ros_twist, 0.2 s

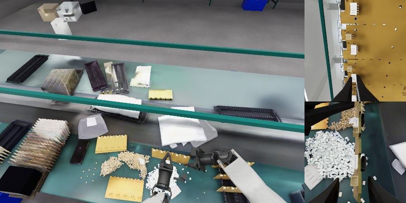R 446 -121 142, 15 77 -63, 98 -19 -1, 39. L 459 -21 191, 97 -25 -2, -2 0 -100, 6. Base. Camera 158 60 965, 66 0 -76, 0 -100 0

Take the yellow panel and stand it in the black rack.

right_twist: {linear: {x: 0.002, y: 0.017, z: -0.006}, angular: {x: 0.01, y: 0.00, z: 0.00}}
right_gripper: {position: 0.040}
left_twist: {linear: {x: 0.005, y: -0.002, z: 0.006}, angular: {x: 0.01, y: -0.02, z: -0.01}}
left_gripper: {position: 0.000}
cmd_vel: {linear: {x: 0.000, y: 0.000}, angular: {z: 0.00}}
